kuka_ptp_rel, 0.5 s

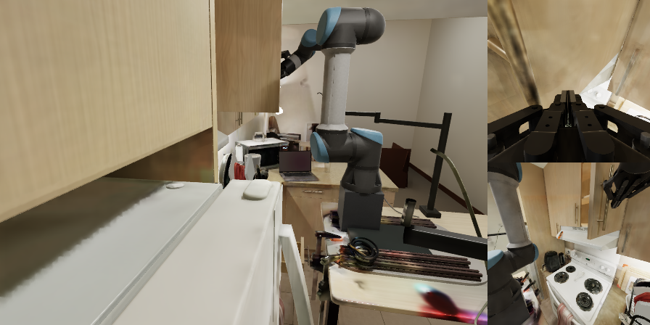R joints -255 -90 89 -63 -40 -123, 417 -317 901, 67 47 -58, 58 -82 0, 1. Camera 254 1135 883, 19 -95 -26, -98 -19 0

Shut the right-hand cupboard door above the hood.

PTP_REL {A1 9.37, A2 -19.40, A3 22.63, A4 -38.62, A5 -0.36, A6 42.15}
GRIP(0.0)
